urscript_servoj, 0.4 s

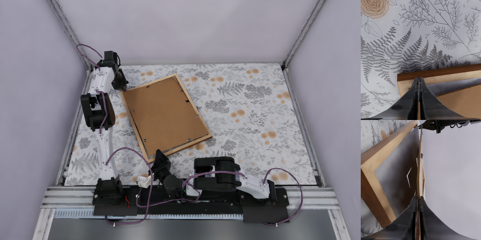R joints 86 134 52 80 49 -81, 175 141 65, 79 62 -5, 13 -9 99, 3. L joints 5 144 129 -50 1 -18, 557 347 37, 42 3 -91, 37 -92 14, 0. Camera -158 19 959, 49 2 -87, 1 -100 -2
servoj([1.4984, 2.3425, 0.9117, 1.4036, 0.8502, -1.4197]) # right
rq_move(246) # right
servoj([0.0921, 2.5095, 2.2481, -0.8700, 0.0130, -0.3208]) # left
rq_move(255) # left

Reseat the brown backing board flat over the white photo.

rq_move(255) # right
servoj([0.0797, 2.4974, 2.2381, -0.8749, 0.0171, -0.3551]) # left
